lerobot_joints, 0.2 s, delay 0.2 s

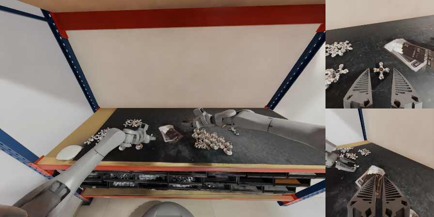R joints 6 -69 -76 -101 64 -18 18, 648 -126 152, 53 63 -57, 76 -64 0, 22. L joints 41 38 21 -113 -58 59 25, 601 159 30, 64 -21 -74, -31 -95 0, 82. Base. Camera 59 26 665, 85 3 -53, 2 -100 -2
{"right_j1.pos": 5.8, "right_j2.pos": -69.4, "right_j3.pos": -75.6, "right_j4.pos": -101.4, "right_j5.pos": 64.2, "right_j6.pos": -18.5, "right_j7.pos": 17.6, "right_grip.pos": 18, "left_j1.pos": 41.4, "left_j2.pos": 38.4, "left_j3.pos": 21.5, "left_j4.pos": -112.7, "left_j5.pos": -58.4, "left_j6.pos": 58.6, "left_j7.pos": 24.6, "left_grip.pos": 68, "forward.pos": 0.0, "left.pos": 0.0, "turn_left.pos": 0.0}

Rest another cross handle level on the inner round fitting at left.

{"right_j1.pos": 5.8, "right_j2.pos": -69.4, "right_j3.pos": -75.6, "right_j4.pos": -101.4, "right_j5.pos": 64.2, "right_j6.pos": -18.5, "right_j7.pos": 17.6, "right_grip.pos": 19, "left_j1.pos": 40.8, "left_j2.pos": 38.2, "left_j3.pos": 22.2, "left_j4.pos": -111.6, "left_j5.pos": -57.7, "left_j6.pos": 58.0, "left_j7.pos": 24.1, "left_grip.pos": 69, "forward.pos": 0.0, "left.pos": 0.0, "turn_left.pos": 0.0}
